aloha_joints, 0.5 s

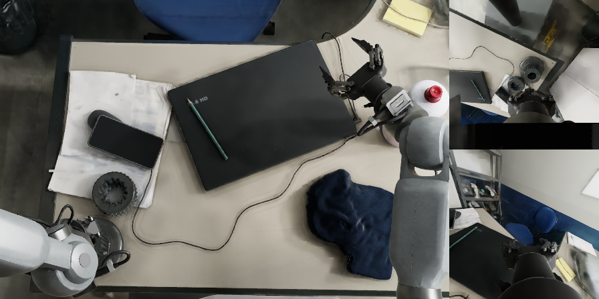R joints 127 -69 -143 91 -16 -18 -50, 636 -230 185, 77 44 -47, 61 -72 32, 88. L joints 125 47 -37 -138 29 41 37, 274 287 142, 33 13 -93, -43 90 -3, 4. Camera 105 -4 1311, 27 1 -96, 2 -100 0
[2.176, 0.816, -0.642, -2.412, 0.503, 0.718, 0.645, 0.05, 2.216, -1.211, -2.487, 1.583, -0.277, -0.315, -0.869, 0.98]

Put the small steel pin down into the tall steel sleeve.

[2.266, 0.740, -0.636, -2.434, 0.772, 0.727, 0.786, 0.00, 2.216, -1.211, -2.487, 1.583, -0.277, -0.315, -0.869, 0.99]
